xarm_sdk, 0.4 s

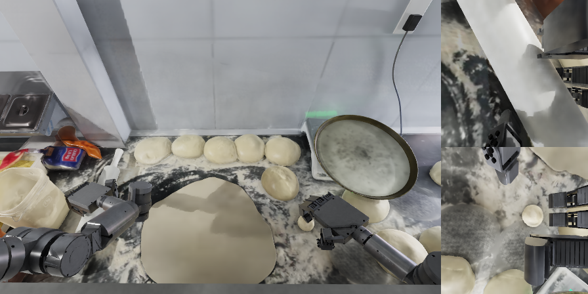R 341 -312 114, -7 -1 -100, -100 2 7, 62, tips -59 -57 143, -75 -127 142, -53 -148 141, -6 -90 63. L 457 498 44, -1 -1 -100, -5 100 -1, 60, tips -57 73 136, -71 149 128, -38 150 126, -11 105 33. Base. Camera 59 0 804, 69 1 -73, 1 -100 -1
right.set_servo_cartesian([341.1, -311.9, 113.9, 176.2, -0.5, -91.4])
right.set_gripper_position(425)
right.move_thumb(-59.1, -56.9, 142.7)
right.move_index(-75.3, -126.6, 141.6)
right.move_middle(-52.7, -148.1, 140.8)
right.move_ring(-5.6, -89.8, 63.5)
left.set_servo_cartesian([457.1, 497.6, 43.8, -179.2, -0.6, -177.2])
left.set_gripper_position(398)
left.move_thumb(-57.3, 72.5, 135.8)
left.move_index(-70.7, 148.9, 128.4)
left.move_middle(-37.5, 150.2, 126.3)
left.move_ring(-10.8, 104.6, 33.1)
base.move(0.0, 0.0, 0.0)

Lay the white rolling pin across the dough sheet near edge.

right.set_servo_cartesian([340.4, -311.8, 111.6, 176.2, -0.5, -91.4])
right.set_gripper_position(434)
right.move_thumb(-59.2, -57.0, 142.6)
right.move_index(-75.4, -126.8, 141.6)
right.move_middle(-52.9, -148.3, 140.9)
right.move_ring(-5.5, -89.9, 63.8)
left.set_servo_cartesian([457.6, 497.7, 46.6, -179.2, -0.6, -177.2])
left.set_gripper_position(178)
left.move_thumb(-57.2, 72.6, 135.7)
left.move_index(-70.8, 148.9, 128.4)
left.move_middle(-37.4, 150.0, 126.2)
base.move(0.0, -0.1, 0.0)
